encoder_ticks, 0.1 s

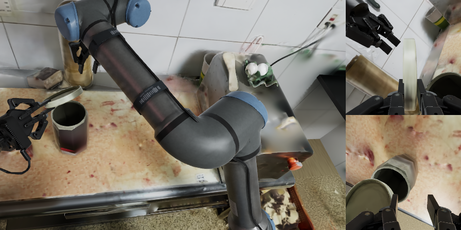R joints -55 -127 -43 -104 107 13, 619 43 336, -23 19 -95, 32 -91 -26, 41. L joints -64 -92 -148 35 26 70, 487 154 313, 75 -63 -19, -54 -42 -73, 18. Camera 5 1 969, 54 -27 -80, -16 -96 22
1427,604,1557,863,3268,2200,41,1318,1001,366,2447,2346,2842,18

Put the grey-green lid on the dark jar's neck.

1422,603,1555,861,3278,2319,42,1316,1002,367,2444,2349,2540,0
